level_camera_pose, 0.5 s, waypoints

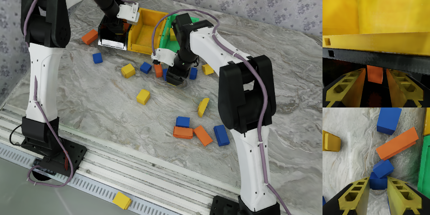R 40 678 457, -27 96 7, 29 1 96, 31. L -156 671 702, 29 94 20, -20 26 -95, 41. Camera 704, 0 90 44, 100 0 0
R510669364473596507529501596031 L461668426529594520480526405041

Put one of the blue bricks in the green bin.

R515653364473596509530500595019 L459654420528594521480527406040
